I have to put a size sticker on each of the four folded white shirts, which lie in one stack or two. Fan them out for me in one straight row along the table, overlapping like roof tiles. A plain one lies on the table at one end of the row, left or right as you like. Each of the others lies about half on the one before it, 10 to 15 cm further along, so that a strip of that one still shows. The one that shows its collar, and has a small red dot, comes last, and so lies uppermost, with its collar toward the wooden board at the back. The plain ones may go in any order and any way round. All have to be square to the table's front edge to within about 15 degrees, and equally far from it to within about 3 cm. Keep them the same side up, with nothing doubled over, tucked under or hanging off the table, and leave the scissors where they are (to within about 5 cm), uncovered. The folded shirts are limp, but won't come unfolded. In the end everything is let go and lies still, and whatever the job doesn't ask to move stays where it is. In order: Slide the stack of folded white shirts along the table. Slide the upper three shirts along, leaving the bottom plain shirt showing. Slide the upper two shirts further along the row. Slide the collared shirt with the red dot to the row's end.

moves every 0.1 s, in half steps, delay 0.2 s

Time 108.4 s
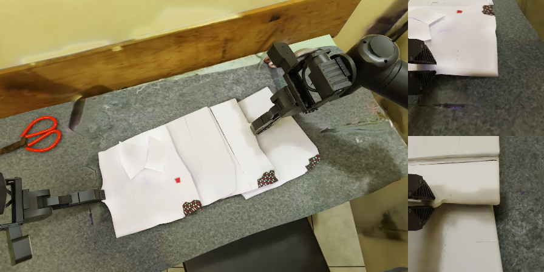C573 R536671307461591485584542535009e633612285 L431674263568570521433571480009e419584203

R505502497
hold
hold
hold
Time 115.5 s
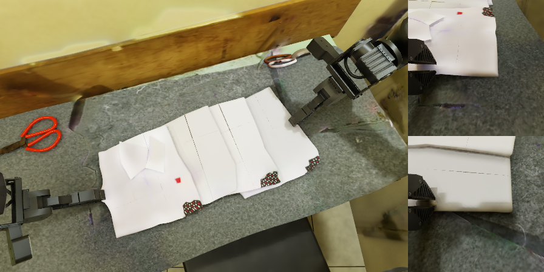C573 R566678316463590478577543547009e644601285 L431674263568570521433571480009e419584203

R516482509
R508494507e508484502
R503500503e506488502
R503500503
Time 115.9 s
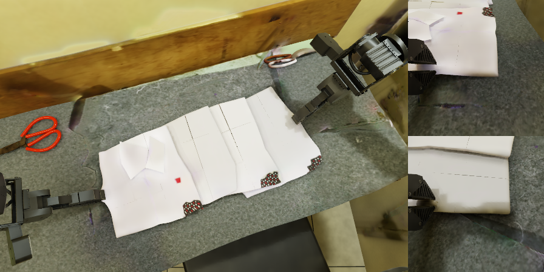C573 R568675317463590478577543547009e645599286 L431674263568570521433571480009e419584203

hold
hold
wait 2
R507500498500506500492
R513500493500510500492
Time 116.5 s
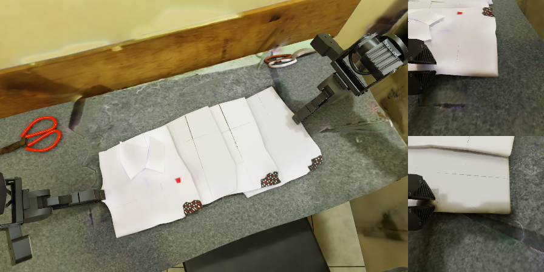C573 R568675317464591478577542547009e646598285 L431674263568570521433571480009e419584203

R516502490500510500492
R513504492500508500492
R511504491500508500492
R511502491500508500492
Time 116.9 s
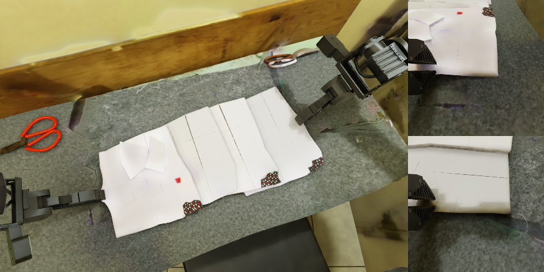C573 R571676316462591481580542542009e650597283 L431674263568570521433571480009e419584203

R509500492500506500492
R504500495
hold
hold
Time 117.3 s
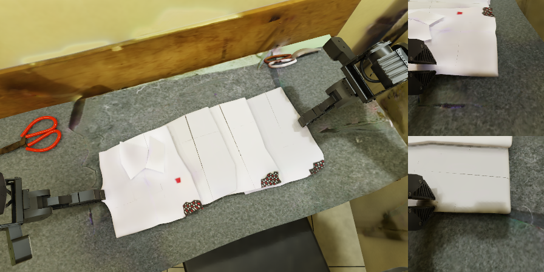C573 R572676315462591483582542539009e653596281 L431674263568570521433571480009e419584203

hold
R492500498
R487502496
R481502494
R480502492
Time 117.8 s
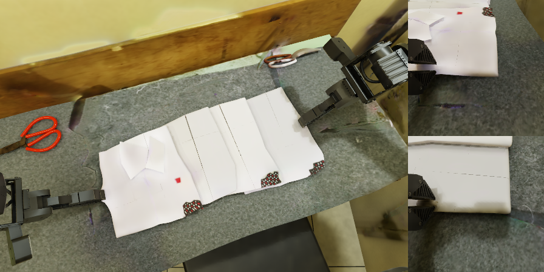C573 R572676315462591483582541539009e653597281 L431674263568570521433571480009e419584203

R480502492
R480502492
R485502493
R489500495
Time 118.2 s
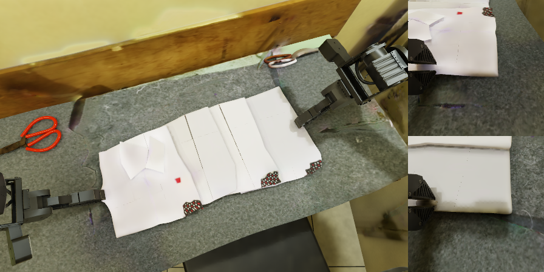C573 R569677315462591484583541539009e652597281 L431674263568570521433571480009e419584203

R493500496
R495500496
R495500496
R495500496
R495500496
hold
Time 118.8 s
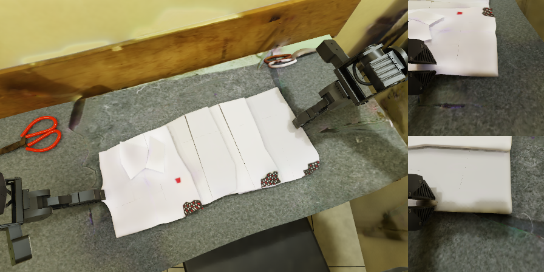C573 R568677314462591483582542539009e651598281 L431674263568570521433571480009e419584203

hold
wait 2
R500498500500500500540 L500498500500500500540
R500496500500500500540 L500496500500500500540
R508486502500500500540 L489484496500500500540
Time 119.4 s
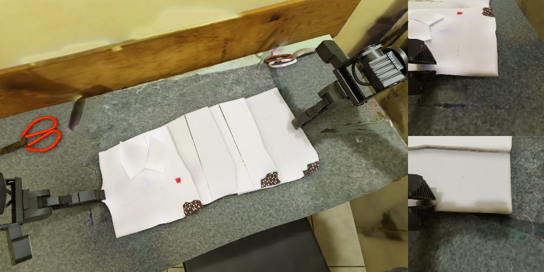C573 R568677314462591483582542539014e651598281 L431674263568570521433571480014e419584203

R515474507500500500540 L479474493500500500540
R526456512501500498540 L473456494499500502540
R530442518503500499540 L473442494499500502540
R537426522503500499538 L470422495502500501539
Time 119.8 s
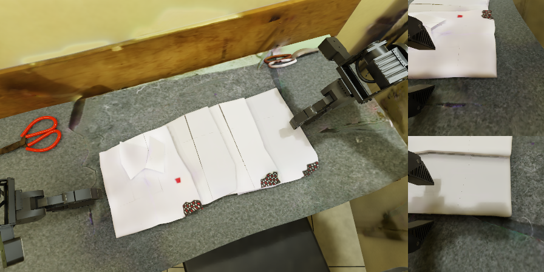C573 R569671314461590481582543538070e653595281 L428670261568571520432571479069e419582202

R542416521503500499525 L466412494502500501526
R542414526503502499513 L466412496502498501514
R543418524503502499505 L470416497503500499505
R526452517 L482452497
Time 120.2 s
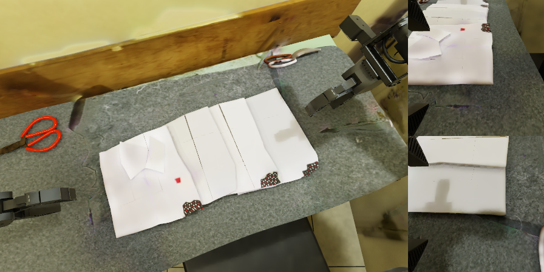C573 R576655317461590481582543538107e656589281 L421653260568571520432571479108e418578200

R512486510 L496486501
R506502502
R505502504
R505502504
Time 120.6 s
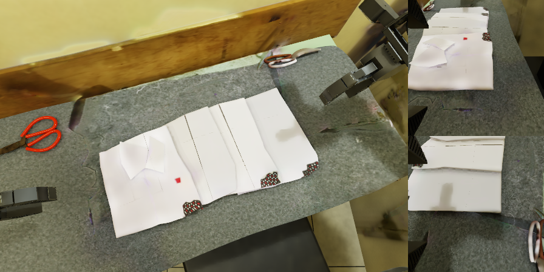C573 R578649318461590482582543538108e657585281 L419647259568570520433571480108e418576199

R504500501
hold
hold
hold
